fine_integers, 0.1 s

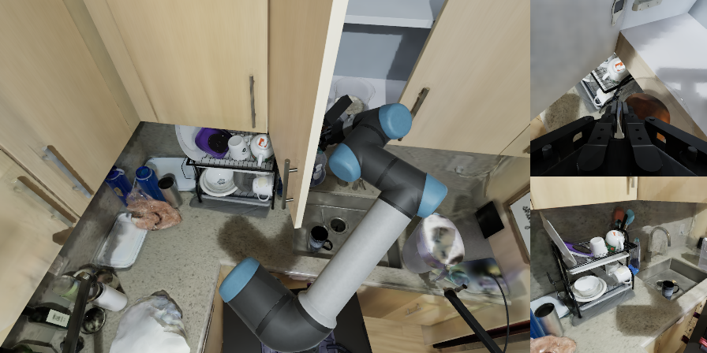R 460 1 693, 54 41 -73, 76 -61 22, 5. Camera -156 133 1300, 60 4 -80, 6 -100 0
46018,83,69251,-24971,-13244,-10921,520

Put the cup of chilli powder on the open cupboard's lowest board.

54301,5059,73354,-24355,-13933,-10951,9
